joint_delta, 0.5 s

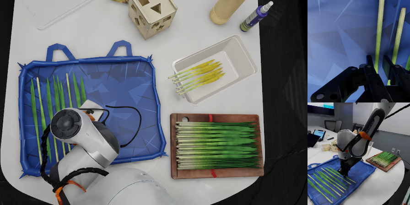R joints 20 31 14 -122 -15 152 31, 464 319 25, -2 -1 -100, -23 97 -1, 22. Camera 435 198 853, 17 -15 -97, -1 -99 15

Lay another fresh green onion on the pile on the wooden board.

R505511493502497517502499
